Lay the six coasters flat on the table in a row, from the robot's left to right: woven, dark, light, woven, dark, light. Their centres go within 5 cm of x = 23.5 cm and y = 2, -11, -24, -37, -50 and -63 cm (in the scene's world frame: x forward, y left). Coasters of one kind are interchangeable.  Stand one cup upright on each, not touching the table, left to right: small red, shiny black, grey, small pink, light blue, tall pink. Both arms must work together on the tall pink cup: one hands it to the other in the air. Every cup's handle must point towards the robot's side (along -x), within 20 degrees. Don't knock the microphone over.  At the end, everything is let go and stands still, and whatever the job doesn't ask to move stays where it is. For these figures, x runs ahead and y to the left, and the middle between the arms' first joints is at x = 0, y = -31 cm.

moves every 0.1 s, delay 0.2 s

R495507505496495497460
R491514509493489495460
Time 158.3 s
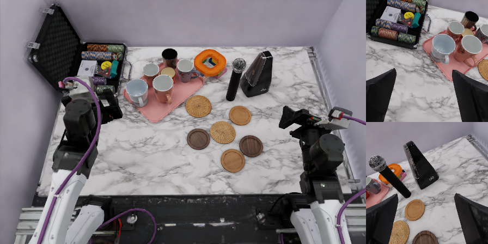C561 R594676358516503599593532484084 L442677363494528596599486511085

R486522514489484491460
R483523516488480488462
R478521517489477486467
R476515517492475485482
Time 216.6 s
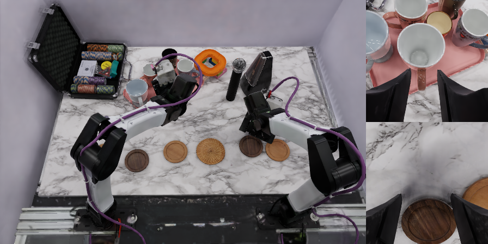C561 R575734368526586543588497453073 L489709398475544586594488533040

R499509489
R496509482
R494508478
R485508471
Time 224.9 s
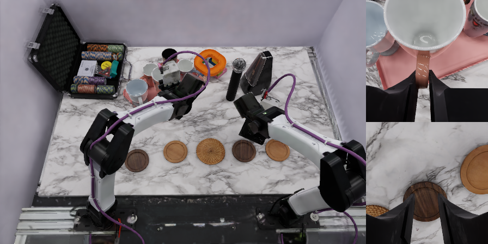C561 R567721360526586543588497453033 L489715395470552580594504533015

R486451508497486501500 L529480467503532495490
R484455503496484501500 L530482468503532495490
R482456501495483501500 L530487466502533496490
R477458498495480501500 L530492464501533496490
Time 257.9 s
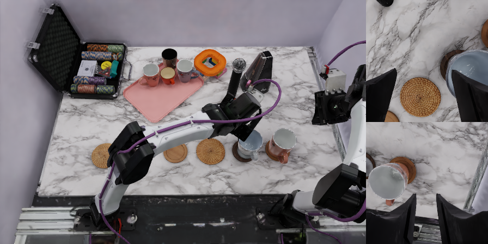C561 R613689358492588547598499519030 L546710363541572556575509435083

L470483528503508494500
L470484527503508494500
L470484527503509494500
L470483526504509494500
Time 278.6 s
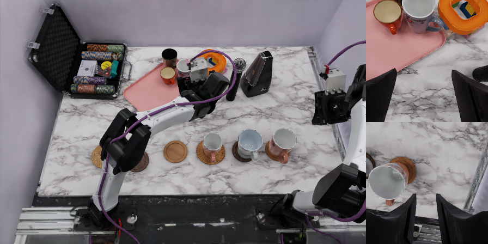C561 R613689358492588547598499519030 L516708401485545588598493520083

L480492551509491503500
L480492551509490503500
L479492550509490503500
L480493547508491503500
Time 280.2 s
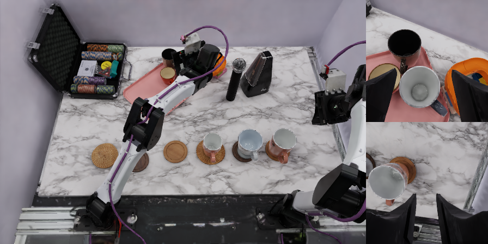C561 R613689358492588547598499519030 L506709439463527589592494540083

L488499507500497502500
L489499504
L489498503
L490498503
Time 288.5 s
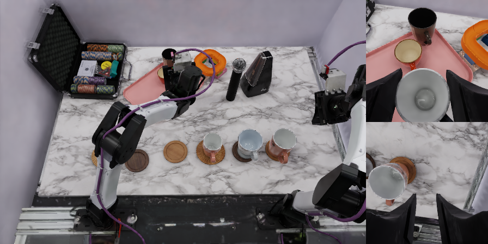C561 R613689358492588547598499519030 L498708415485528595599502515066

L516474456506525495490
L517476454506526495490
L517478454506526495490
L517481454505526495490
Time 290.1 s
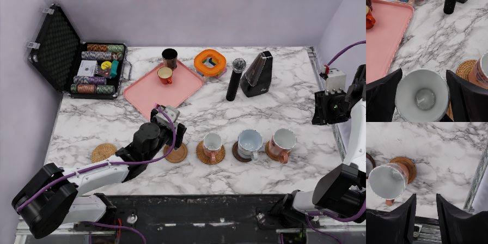C561 R613689358492588547598499519030 L498709360554527580583502444067

L512501486503510496490
L511506487502509496490
L510506488502508496490
L511504490502508497490
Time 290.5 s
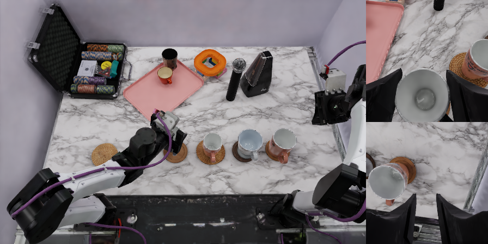C561 R613689358492588547598499519030 L498710356559526577579502438067

L511503491502508496490
L511503490502508496490
L510504490502508497490
L510501491502507497490
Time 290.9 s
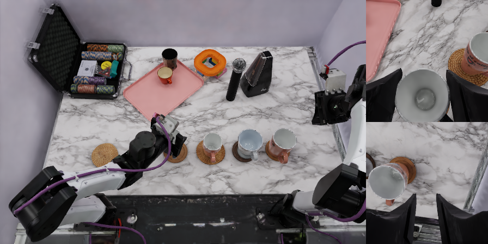C561 R613689358492588547598499519030 L498713355560525576578502437067

L510497492502507497490
L510495493502507496490
L510496493502507497490
L509497493502506497490
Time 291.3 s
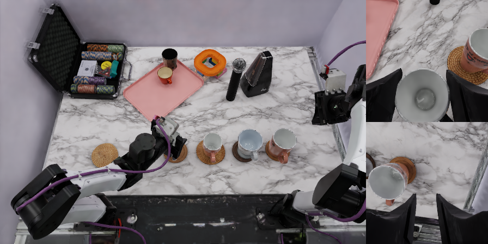C561 R613689358492588547598499519030 L499714354561525575577502436067

L509498493501506498490
L507499494501505498490
L506499496500504499490
L503499498
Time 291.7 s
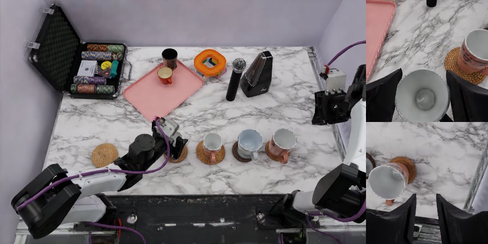C561 R613689358492588547598499519030 L500714354564523574575502434067

hold
hold
hold
hold
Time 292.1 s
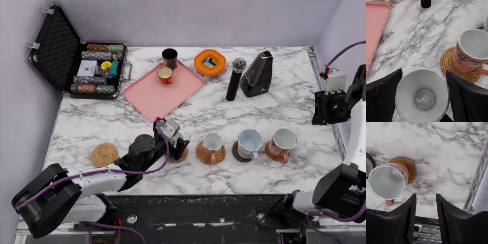C561 R613689358492588547598499519030 L501714353566522571573501432067

L499507501498499502490
L499515501496499504490
L499519501495499505490
L499519500495499505490
L499512501497499503490
L499506501
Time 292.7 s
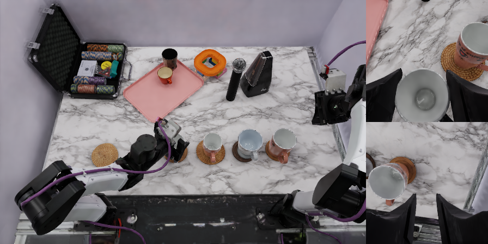C561 R613689358492588547598499519030 L501717352566527571573501432067

L499506501498499502490
L498506500498499502490
L498506500498499502518
L498506500498499502518
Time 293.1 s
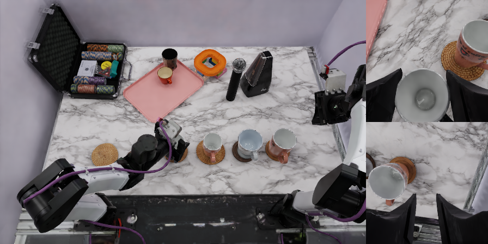C561 R613689358492588547598499519030 L501718353566527570573501432067

L498506500498499502517
L498506500498499502500
L499505500
L499504500
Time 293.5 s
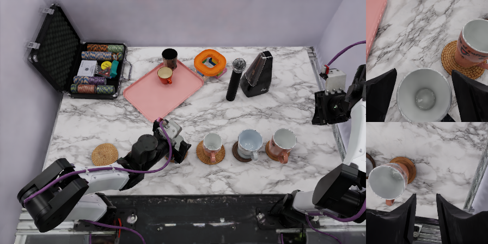C561 R613689358492588547598499519030 L501718353566527570573501432083

L499503499
L498481499503500496500
L498460499508500491500
L496445509511498488500
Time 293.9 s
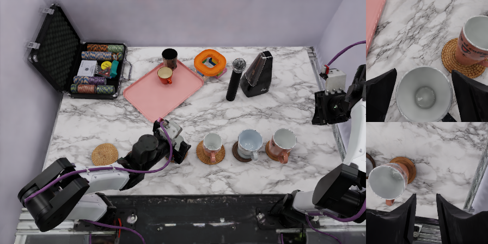C561 R613689358492588547598499519030 L501720352565529570573501432083

L495439520512495488500
L493463534505492494500
L491484543499490499500
L489501546495490503500
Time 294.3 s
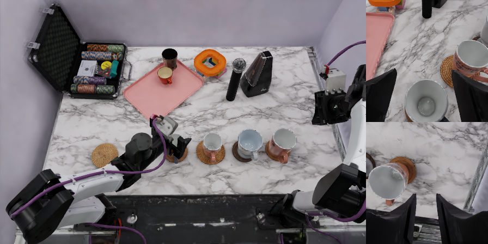C561 R613689358492588547598499519030 L501706355566516573574501433083

L490511545492490505500
L490511544492491505500
L492507544493491504500
L490507545492490503500
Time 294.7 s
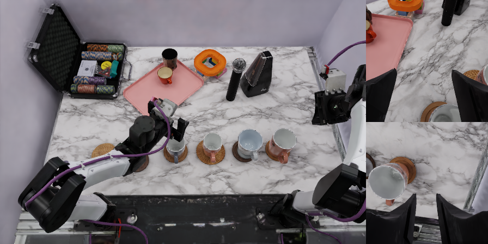C561 R613689358492588547598499519030 L498706369557521580581501442083

L489508545492489503500
L488509544491489503500
L487509545491489503500
L486510546490488502500
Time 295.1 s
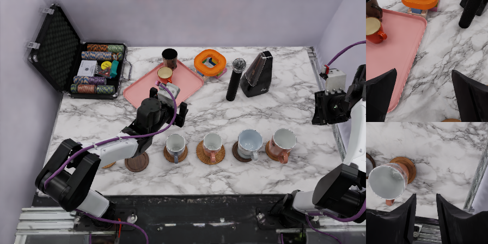C561 R613689358492588547598499519030 L497708382549529582586501449083

L485510545490488502500
L484512545490487502500
L484513544490487502500
L484513543490487502500
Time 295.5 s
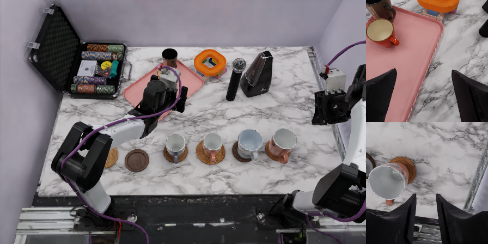C561 R613689358492588547598499519030 L496710396539537584590500457083

L483513543489487502500
L482512543489486502500
L482512542489486502500
L481514541488486502500
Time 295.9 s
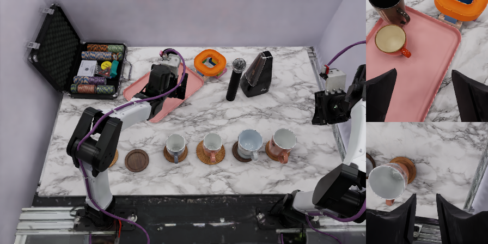C561 R613689358492588547598499519030 L494713410530545584594500467083

L481515537488487502500
L481515532489488501500
L481514526490489501500
L483511515492492501500
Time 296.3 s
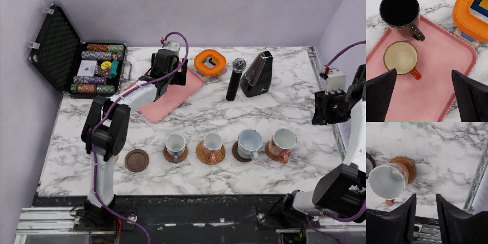C561 R613689358492588547598499519030 L493715424520552583597499477083

L485508512493493500500
L486506511494493500500
L487504514496493500500
L487504513496493500500
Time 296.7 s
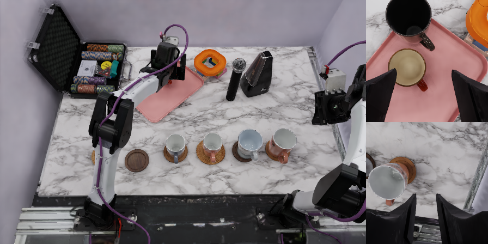C561 R613689358492588547598499519030 L491718429515558580598499482083

L486506511496494500500
L486505510496494500500
L486504511497494500500
L486504511497494500500
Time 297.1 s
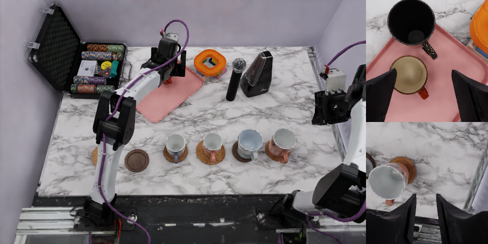C561 R613689358492588547598499519030 L491719432513561579599499485083

L487503508498494500500
L488502505498495500500
L488502503499496500500
L489500503499496499500
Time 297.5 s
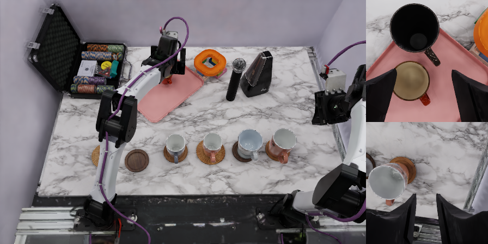C561 R613689358492588547598499519030 L490719435511562578599499487083

L490499504500496499500
L489500504500496499500
L490499504500497499500
L493500503
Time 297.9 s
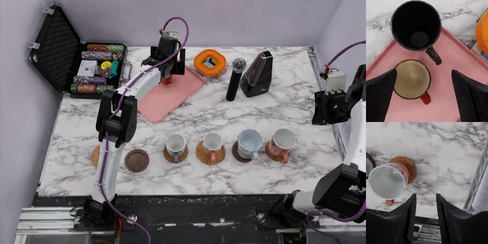C561 R613689358492588547598499519030 L490720434510563577599499488083

L497500502
hold
L503500499
L503500499
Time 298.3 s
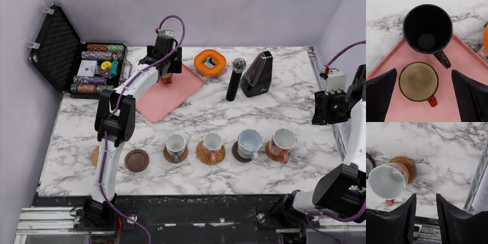C561 R613689358492588547598499519030 L487720436508563577600498491083

L503500499
L503500499
L502500499
hold
L497501501500504501500
L494503502499508502500
L494504502499509502500
L493504502499509501500
L494503502500506501500
L497503501500505501500
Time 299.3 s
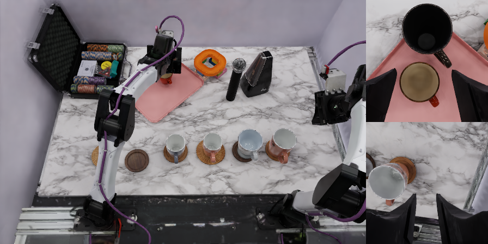C561 R613689358492588547598499519030 L486720436510563577599499487083

L500503500500504501500
L501502500500504501500
L501503500500503500500
L500503500
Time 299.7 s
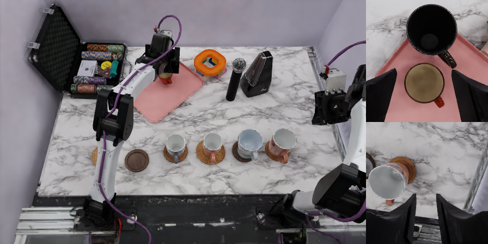C561 R613689358492588547598499519030 L485720436512564576599499485083

L499511499499502501500
L498520499497501501500
L497529498495500502500
L497535497494499502500
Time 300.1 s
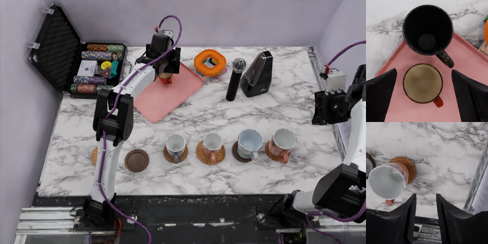C561 R613689358492588547598499519030 L485720436514563576598499482083

L497532497494499502500
L497525497496499502500
L497514498
L497507498
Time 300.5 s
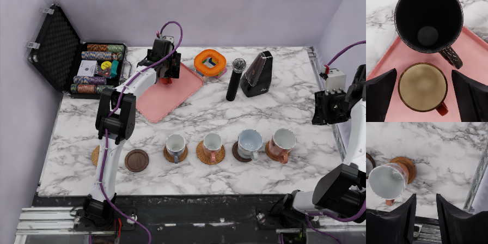C561 R613689358492588547598499519030 L485729436513567573598500482083

L498504499
L498505498
L498505498
L497505498
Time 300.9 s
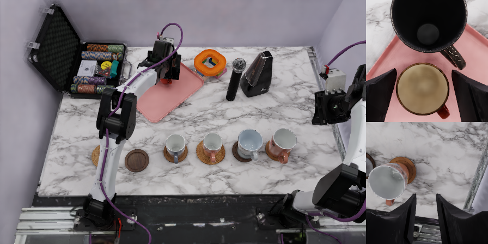C561 R613689358492588547598499519030 L485730436513568572598501482083

L498504498499499500460
L498503499499499500460
L499501500499500500460
L499500500499499500460
L499500500499500500460
